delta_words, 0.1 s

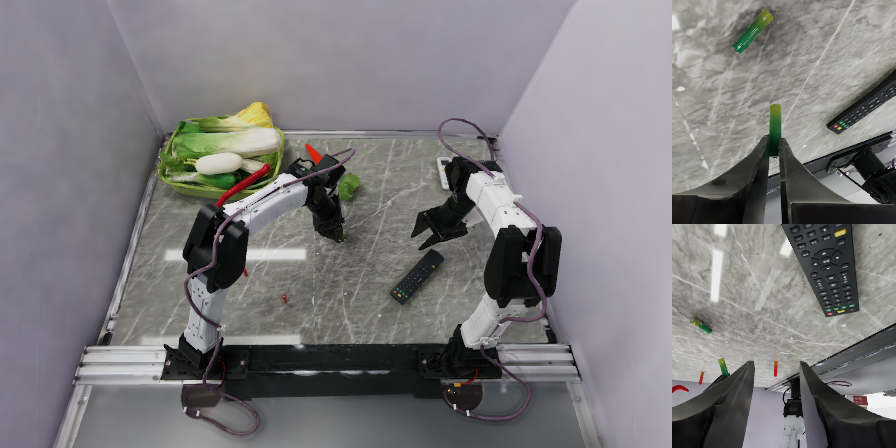R 241 830 465, -23 97 -9, 40 2 -92, 39. L 30 857 490, 38 92 8, 92 -39 8, 9. Camera 953, 2 85 52, 100 -2 0

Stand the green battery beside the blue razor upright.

R right 0 tipaway 0 open 1 L right 15 up 3 near 31 tipnear 16 ccw 7 tipleft 5 close 9
